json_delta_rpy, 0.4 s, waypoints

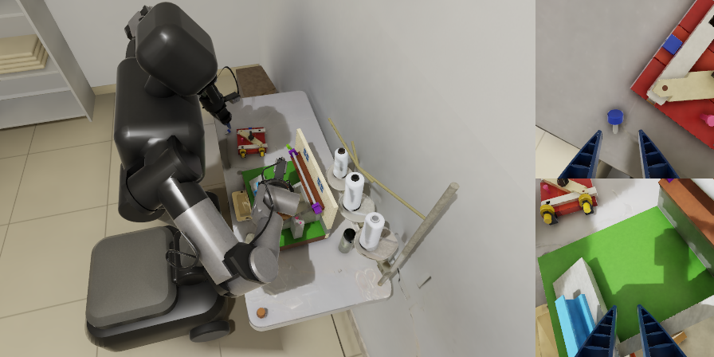R 299 -22 111, 18 66 -73, 93 -35 -9, 19. L 175 398 57, 29 14 -95, 50 -86 3, 32. Camera 115 -677 1085, 14 58 -80, 97 -23 0

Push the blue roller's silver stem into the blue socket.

{"right": {"position": {"x": -1.1, "y": 0.8, "z": 1.2}, "rotation": {"roll": 0.0, "pitch": -0.1, "yaw": 0.1}}, "left": {"position": {"x": -7.6, "y": 2.0, "z": -2.6}, "rotation": {"roll": 1.5, "pitch": 0.2, "yaw": -1.6}, "grip": 0.31}}
